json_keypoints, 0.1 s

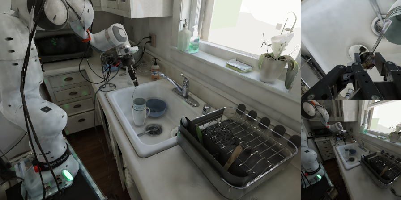R 509 70 155, -7 -53 -85, 63 64 -45, 30. Camera -14 -593 589, 58 60 -55, 72 -70 0
{"arm": {"points": [517.7, 133.7, 256.3, 493.9, 54.5, 165.9, 525.1, 86.2, 143.6]}}

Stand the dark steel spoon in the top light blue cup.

{"arm": {"points": [527.6, 152.7, 252.8, 528.4, 78.3, 158.2, 540.5, 92.1, 149.6]}}
